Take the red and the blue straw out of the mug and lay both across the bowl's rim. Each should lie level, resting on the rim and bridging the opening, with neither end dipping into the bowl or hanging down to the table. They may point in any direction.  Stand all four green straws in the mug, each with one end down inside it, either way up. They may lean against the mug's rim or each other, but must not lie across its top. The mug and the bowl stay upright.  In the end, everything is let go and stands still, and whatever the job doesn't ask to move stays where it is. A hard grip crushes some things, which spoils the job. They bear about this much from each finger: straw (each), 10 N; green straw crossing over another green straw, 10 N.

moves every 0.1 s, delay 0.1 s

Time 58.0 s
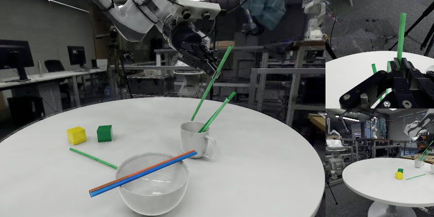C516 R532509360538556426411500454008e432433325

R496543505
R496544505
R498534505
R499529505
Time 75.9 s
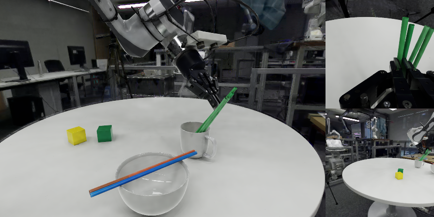C516 R538532368544574449426497432009e437433320

R511504507500500495513
R509504506500500496505
R507504505
R505502504
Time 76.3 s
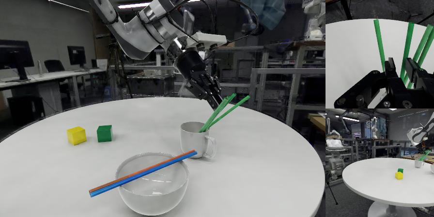C516 R539533369547572449426500432024e437434320

R504500502
R502499501
hold
hold
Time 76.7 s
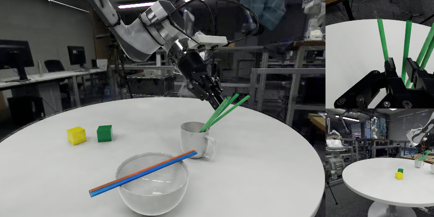C516 R541533370547572449426501432024e438435321

R498499499
R498500498
R498500498
R498500498
R498500498
R498500499
R498500498
R498500498
R498500498
R498500499
R498500499
R498499499
R499499499
R499499499
R499499499
R499499499
R499499499
R499498499
R499498499
R499498499
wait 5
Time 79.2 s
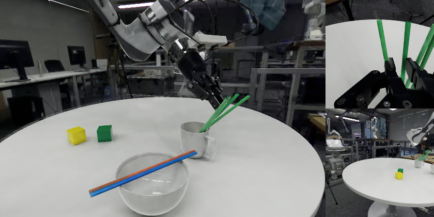C516 R541533369547572449427500432024e438435321

R498495501
R497489503
R494474507
R491462510
R488452513
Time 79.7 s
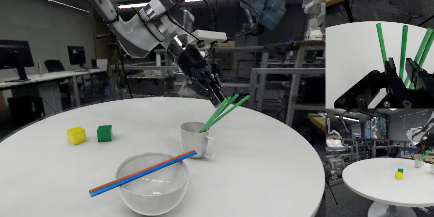C516 R540529370548572449427500432024e436433320

R488448515
R490457514
R494468512
R498484509
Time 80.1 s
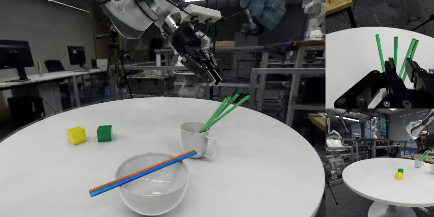C516 R536514372548571449427500432024e432429319

R501495507
R503501506
R503502506
R503502506
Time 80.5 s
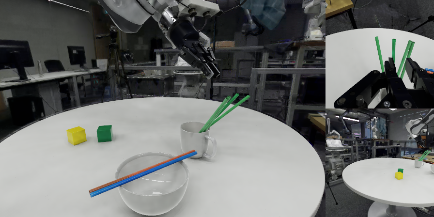C516 R535511373548572449427500432024e431427318

R503503506
R503503504
R503503503
R502501501
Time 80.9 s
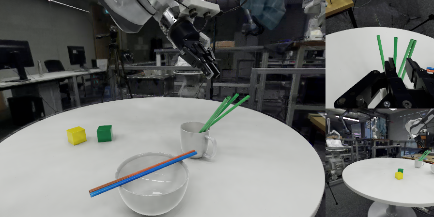C516 R535511374547572449426500432024e432428319

hold
hold
R500498499
hold
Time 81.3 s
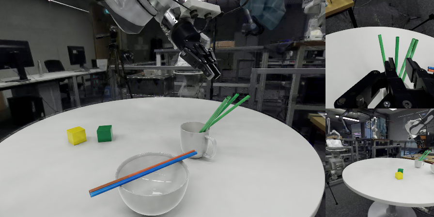C516 R536512375547572449426500432024e432429320

hold
hold
hold
hold
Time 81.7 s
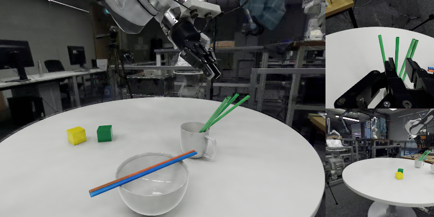C516 R536512375547572449426500432024e432429320

hold
hold
hold
hold
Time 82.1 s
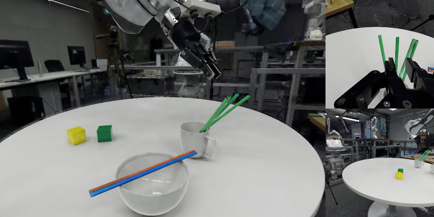C516 R536512375547572449426500432024e432429320

hold
hold
hold
hold
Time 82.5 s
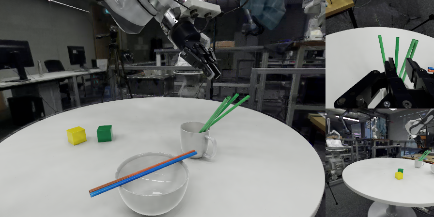C516 R536512375547572449426500432024e432429320

done
